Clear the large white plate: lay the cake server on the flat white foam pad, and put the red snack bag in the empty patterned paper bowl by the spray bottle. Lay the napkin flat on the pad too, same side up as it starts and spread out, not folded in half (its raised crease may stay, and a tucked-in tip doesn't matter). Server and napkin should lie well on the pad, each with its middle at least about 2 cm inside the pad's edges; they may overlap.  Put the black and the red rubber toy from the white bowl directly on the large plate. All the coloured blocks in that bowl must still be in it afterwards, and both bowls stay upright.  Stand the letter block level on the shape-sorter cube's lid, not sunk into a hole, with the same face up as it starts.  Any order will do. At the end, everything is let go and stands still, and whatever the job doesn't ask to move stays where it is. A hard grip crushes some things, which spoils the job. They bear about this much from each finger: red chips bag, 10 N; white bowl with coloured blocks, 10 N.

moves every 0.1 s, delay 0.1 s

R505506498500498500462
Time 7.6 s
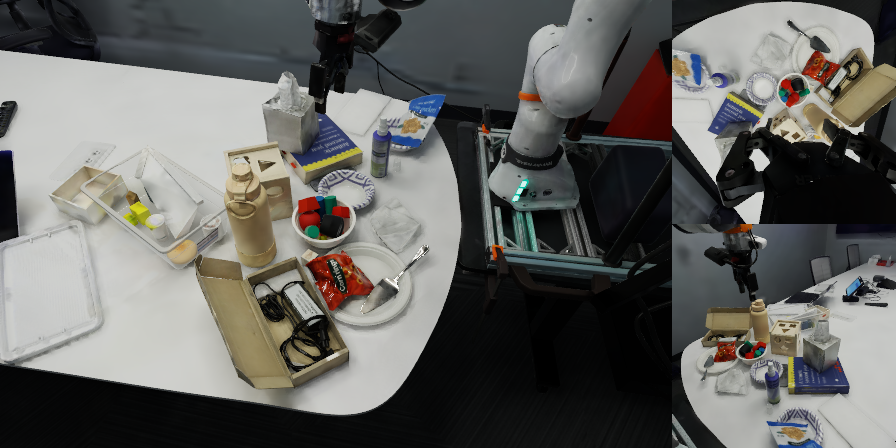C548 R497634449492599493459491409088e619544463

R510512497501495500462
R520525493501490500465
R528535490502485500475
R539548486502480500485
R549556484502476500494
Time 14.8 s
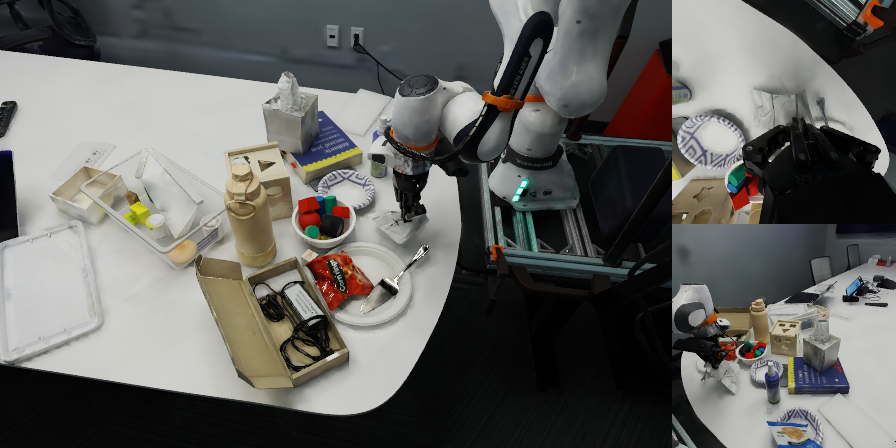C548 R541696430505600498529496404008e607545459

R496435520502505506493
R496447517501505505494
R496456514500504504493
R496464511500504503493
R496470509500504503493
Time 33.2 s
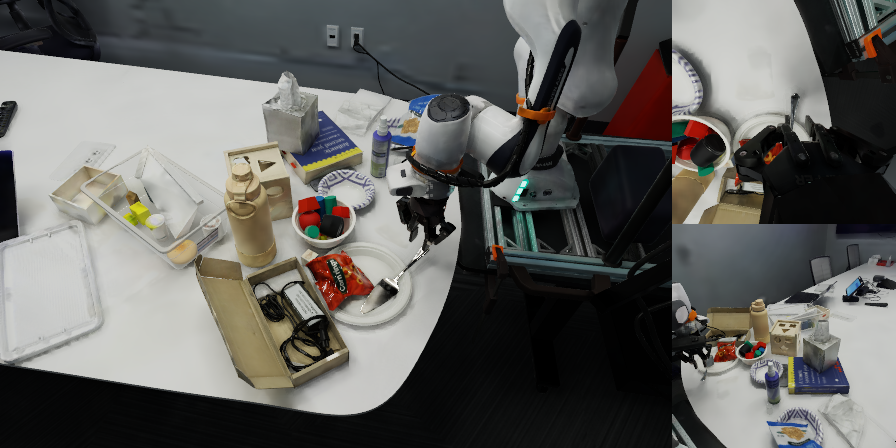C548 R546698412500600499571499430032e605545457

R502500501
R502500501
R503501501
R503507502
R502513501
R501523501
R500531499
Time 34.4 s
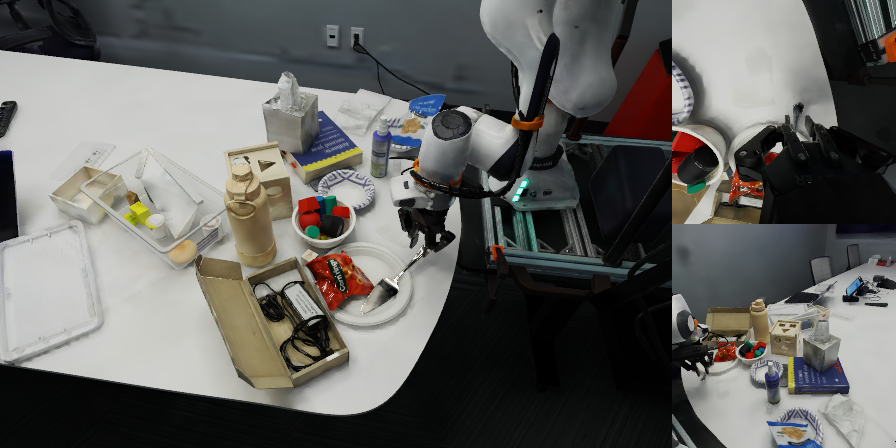C548 R548708414499600501572502431032e594548455

R497519492
R496515492
R496511493
R496509494
R496508495
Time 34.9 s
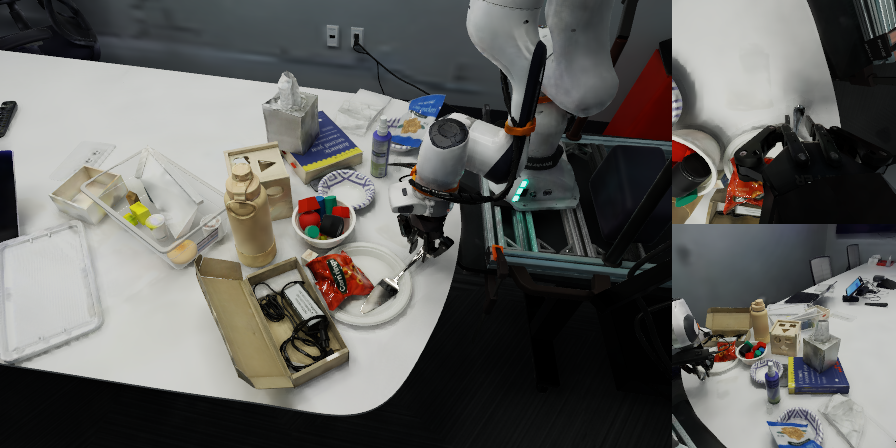C548 R548711414500600501572501430032e588550454

R496507495499500499468
R497507496499500499468
R497507496499500499472
R498506497499500500481
R499504499499500500485
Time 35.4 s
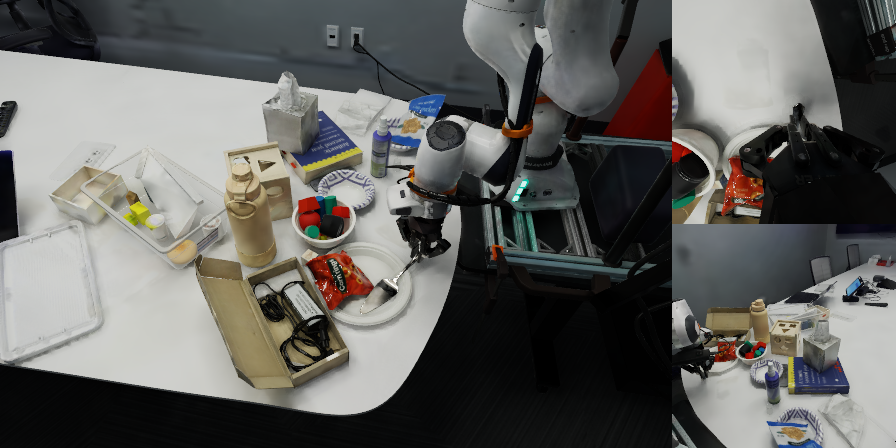C548 R547712413500600500572500430016e587551453

R501503500500500499485
R502501500500500499485
R502500500
hold
hold
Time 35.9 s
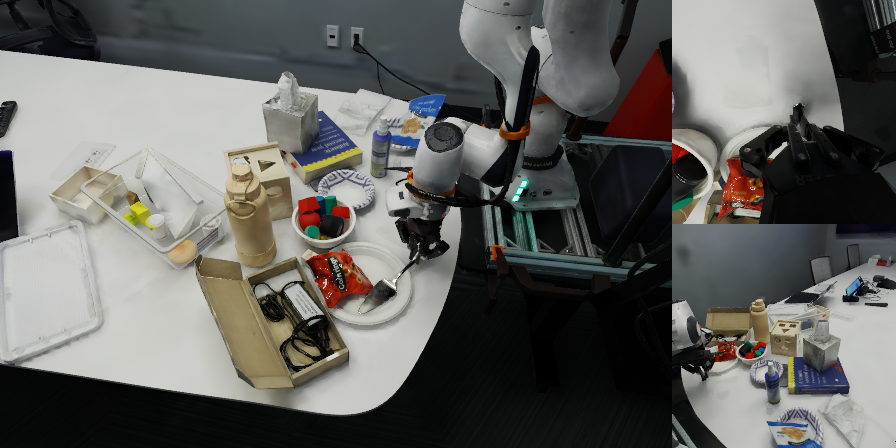C548 R547713413500600499572500430016e585552453

hold
R502491500
R502482500
R501462503
R498442508
R495430515502498503490
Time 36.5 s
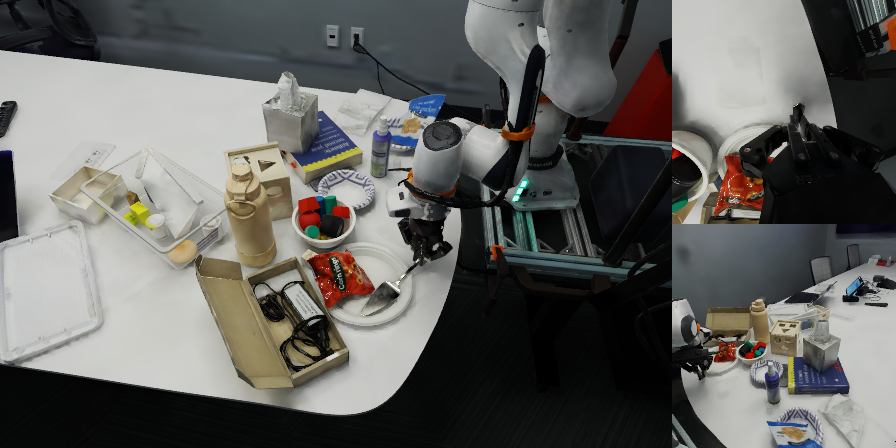C548 R548710410504600498570496429016e589550454

R494426521502498505490
R495433524502498506490
R497441525502498506490
R500453521502498505490
R500462518501498504490
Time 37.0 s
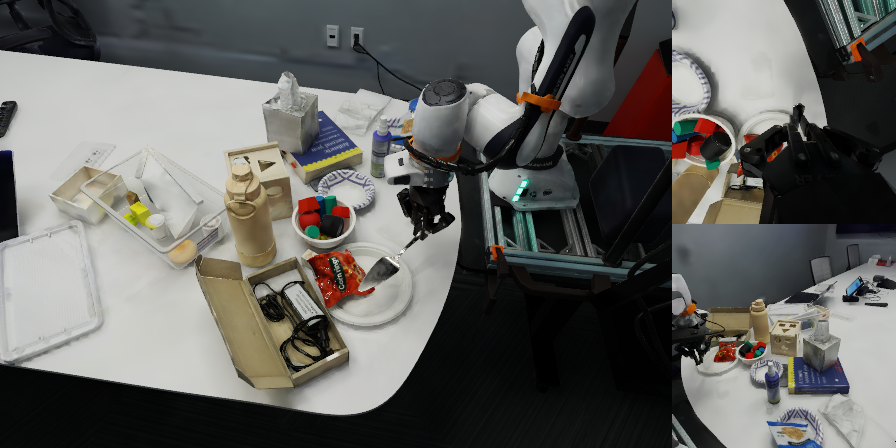C548 R546690413503600499571497429016e614544458

R501470514500499503490
R501476512
R501483509
R501487507
R502490506
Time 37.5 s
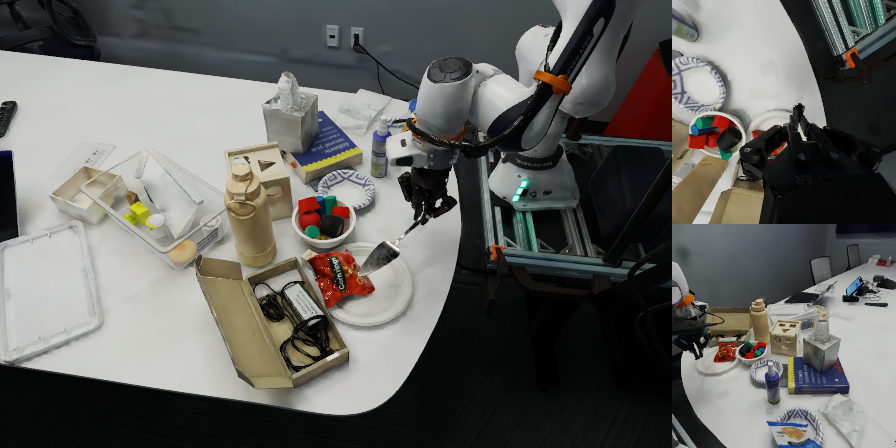C548 R546683416502600500571499429016e625544461

R502491505
R502492505
R501491505
R501492505
R501494504
